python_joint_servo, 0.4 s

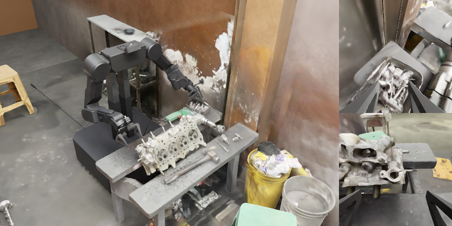R joints 14 5 -3 -123 -6 -1 41, 371 -232 117, 93 -1 -38, -2 -100 -2, 99. L joints -7 -42 -21 128 15 78 -66, 312 384 112, 61 41 -68, 63 -77 10, 42. Camera 1494 -986 1219, -61 56 -56, 67 74 0
right.servo_j([0.239, 0.085, -0.049, -2.142, -0.112, -0.023, 0.723])
right.gripper.move(0.099)
left.servo_j([-0.115, -0.730, -0.371, 2.228, 0.254, 1.361, -1.152])
left.gripper.move(0.042)

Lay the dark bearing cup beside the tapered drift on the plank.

left.servo_j([-0.331, -0.735, -0.241, 2.296, 0.258, 1.323, -1.244])
left.gripper.move(0.043)
